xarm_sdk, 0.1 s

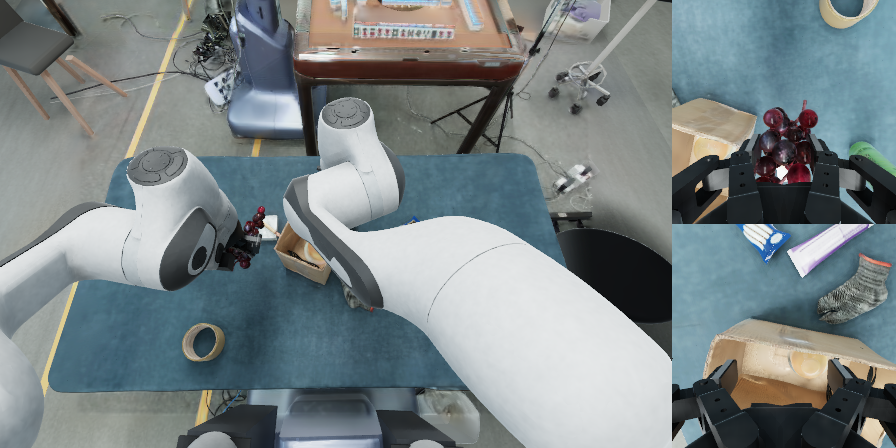R 571 -38 211, 4 -2 -100, -99 17 -4, 79. L 451 190 229, 0 -1 -100, 6 100 -1, 41. Camera 243 -27 862, 40 1 -91, 3 -100 0
right.set_servo_cartesian([570.5, -38.4, 210.7, -177.8, -0.7, -99.5])
right.set_gripper_position(788)
left.set_servo_cartesian([451.4, 189.5, 229.3, -179.3, 0.3, 176.4])
left.set_gripper_position(406)

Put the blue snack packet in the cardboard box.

right.set_servo_cartesian([579.5, -130.7, 217.8, -180.3, 0.0, -86.0])
left.set_servo_cartesian([492.4, 104.8, 228.5, -179.7, 0.2, 169.5])
left.set_gripper_position(9)
